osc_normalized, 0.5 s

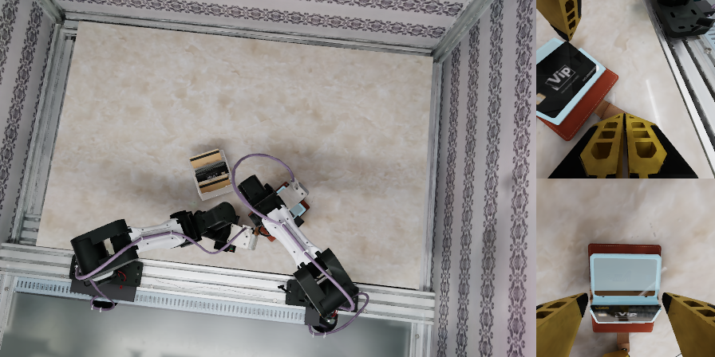R 224 -165 41, 20 -19 -96, -64 -77 2, 92. L 132 -81 17, -9 -70 -71, -99 14 -1, 0. Camera 55 -150 1451, 18 2 -98, 11 -99 0

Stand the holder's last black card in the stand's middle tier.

[-0.005, 0.000, -0.002, 0.000, 0.000, 0.000, -1.00, 0.000, 0.000, 0.000, 0.000, 0.008, 0.000, 1.00]
